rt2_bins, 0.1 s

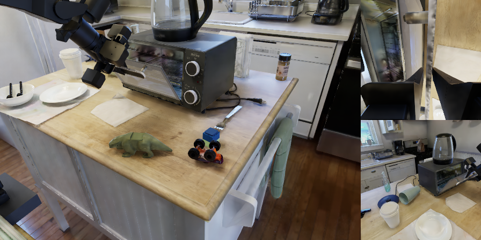R 421 -40 157, 64 -6 -77, -77 6 -64, 14. Camera -68 -550 405, 71 46 -53, 52 -85 -4

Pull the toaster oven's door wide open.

0 125 128 125 128 128 128 213
